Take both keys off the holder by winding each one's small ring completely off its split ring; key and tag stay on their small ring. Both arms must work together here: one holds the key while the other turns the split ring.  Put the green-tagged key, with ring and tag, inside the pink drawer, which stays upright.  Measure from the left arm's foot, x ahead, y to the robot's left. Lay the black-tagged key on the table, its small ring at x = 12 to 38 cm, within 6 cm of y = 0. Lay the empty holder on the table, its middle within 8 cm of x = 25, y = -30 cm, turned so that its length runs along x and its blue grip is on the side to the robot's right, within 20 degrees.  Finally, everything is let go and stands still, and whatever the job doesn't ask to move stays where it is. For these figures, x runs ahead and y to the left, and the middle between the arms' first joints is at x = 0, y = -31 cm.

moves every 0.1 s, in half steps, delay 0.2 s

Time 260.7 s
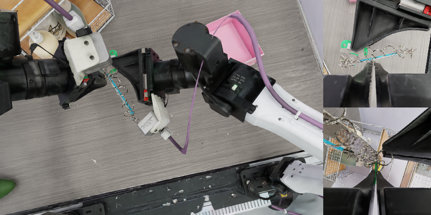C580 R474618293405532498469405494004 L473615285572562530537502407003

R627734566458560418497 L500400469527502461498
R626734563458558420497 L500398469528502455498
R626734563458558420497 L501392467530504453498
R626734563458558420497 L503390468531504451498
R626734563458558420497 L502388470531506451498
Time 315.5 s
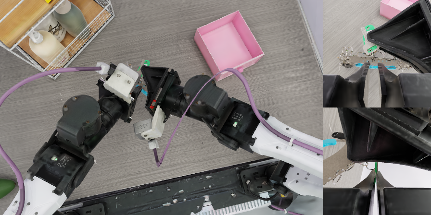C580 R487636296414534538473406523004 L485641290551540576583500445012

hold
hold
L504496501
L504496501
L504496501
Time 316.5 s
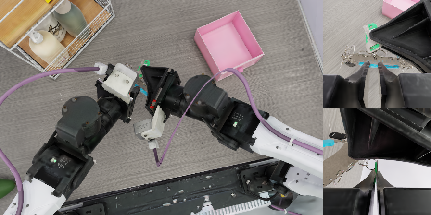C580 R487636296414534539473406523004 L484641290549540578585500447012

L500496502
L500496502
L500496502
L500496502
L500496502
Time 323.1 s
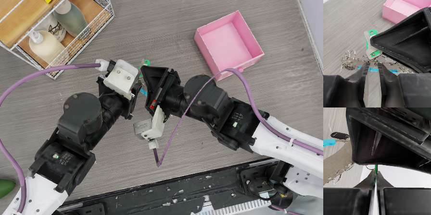C580 R487636296414534539473406523004 L485640292549539578585500447012

L511510504
L510512502
L510512502
L510512500
L508512500
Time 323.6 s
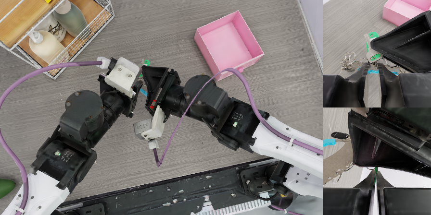C580 R487636296414534539473406523004 L486640293549538578585500447012

L506506499
hold
hold
hold
hold
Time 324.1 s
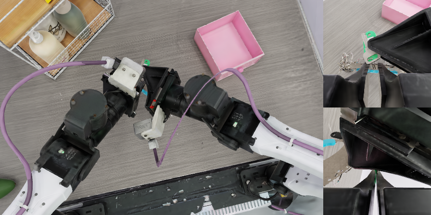C580 R487636296414534539473406523004 L487642293549540578584500447012

hold
hold
hold
L500500500
L500500502
hold
L499500504
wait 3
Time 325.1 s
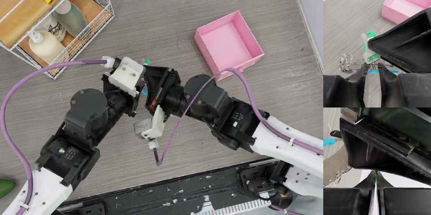C580 R487636297414534539474406523004 L487642294549540578585500447012

L498500502
L495500503
L495500503
L497500504
hold
hold
L498500500500500498488
L498498500500500498488
L500500500500500500494
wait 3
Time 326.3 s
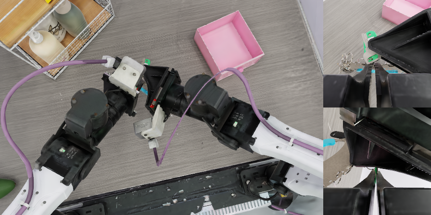C580 R487636297414534539474406523004 L487642294549540578585500447003

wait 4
R500502498 L501500496500508500498
R502504498 L501498494500514500498
R502506500498498498497 L501500494500522500498
R502506500 L502500492500528500498
R502508500497494493497 L502500492502534502498
R502510500496492489497 L504500491502538502498
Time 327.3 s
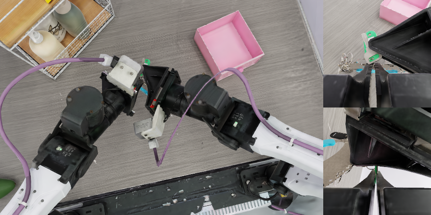C580 R487636297414533539474406523004 L487642294553539575582498443003

R500510498495488485497 L506500489501542504498
R500510498494486480497 L506500489501544504498
R499512496491482476497 L507502487501546504498
R500518492488478469497 L505506485501546504498
R498524489487476465497 L504512480499546506498
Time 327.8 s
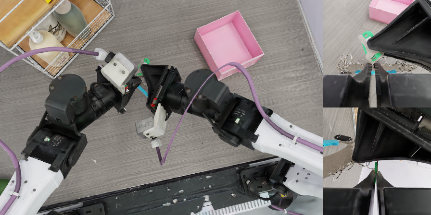C580 R487635297414537535469407521004 L486641294567538564570497428003

R495530487485472462497 L503516478496544507498
R495536485484472460497 L501522478494542507498
R499540484482470457497 L499526475492540507498
R500542482482472459497 L501526474492536507498
R503540478482472461497 L501524474493534505498
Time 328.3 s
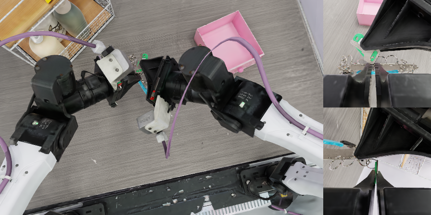C580 R487633298417550525454414520004 L487639295580536548552500414003

R505540478484478470497 L501524474491526504498
R505538478486484479497 L501522474491518504498
R505536478487488485497 L501520474491512504498
R504532482488492489497 L501518478491508502498
R503530486488494489497 L502514482493506503498
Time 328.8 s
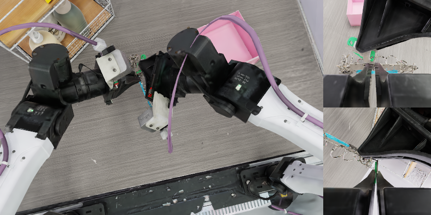C580 R486634298423562514440422517004 L487640294585537537540501408003

R502528488490496490497 L501514484493506503498
R502526490489496492497 L501512486495504503498
R504522493493498492497 L500508490
R505516497495500495497 L501504494
R504512499
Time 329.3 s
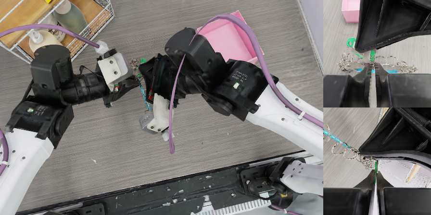C580 R486636296424564510438424518004 L486642292585539535538499408003

R504508501 L502498498
R502504502 L502496498
L502496500
hold
hold
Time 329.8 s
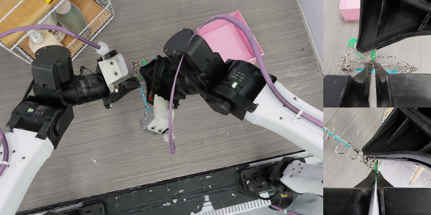C580 R487638295425566508436425519004 L486642292585540534537498407003

hold
hold
hold
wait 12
R498496500
R498492502
